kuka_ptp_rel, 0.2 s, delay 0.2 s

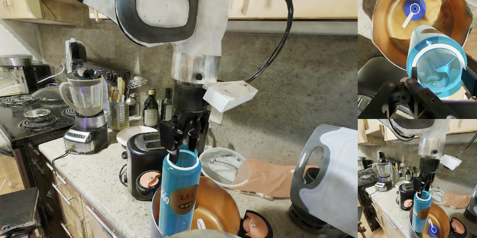R joints -4 5 -10 -107 1 112 -125, 565 -142 431, 0 0 -100, -95 -32 0, 62. Camera 367 -413 658, 50 77 -39, 86 -51 9

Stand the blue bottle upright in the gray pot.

PTP_REL {A1 -0.06, A2 -0.03, A3 -0.03, A4 -0.20, A5 -0.05, A6 0.14, A7 -0.08}
GRIP(81.9)
